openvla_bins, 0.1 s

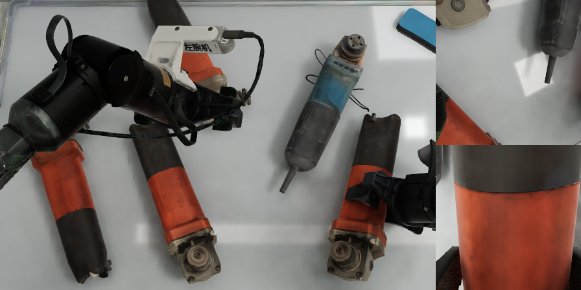R 238 92 850, -52 12 85, 78 46 42, 67. L -20 -41 743, 43 17 89, 89 8 -45, 92. Camera 886, -1 -37 -93

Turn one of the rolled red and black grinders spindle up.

132 131 131 129 124 131 66 135 125 130 125 129 128 233
